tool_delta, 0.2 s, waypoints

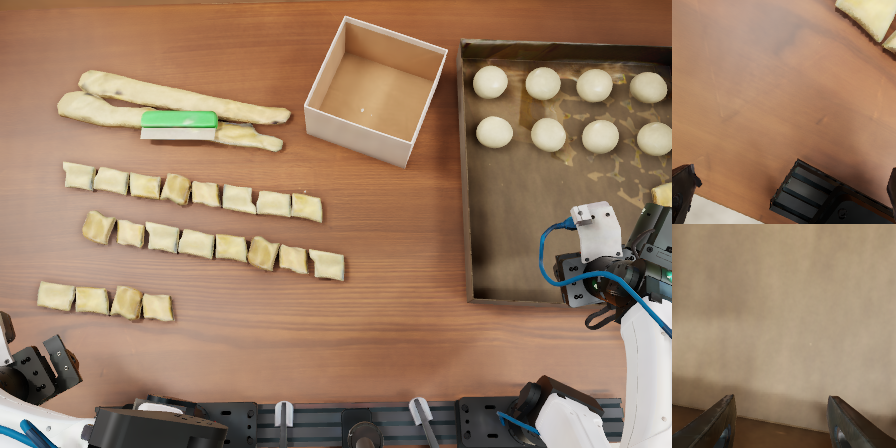R 351 828 183, 0 94 34, 98 -6 17, 47. L -406 791 22, -9 98 17, 86 -1 51, 94. Camera 919, -1 96 29, 100 1 0

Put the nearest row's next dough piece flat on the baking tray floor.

R507430487503502490501 L500500500501499500500
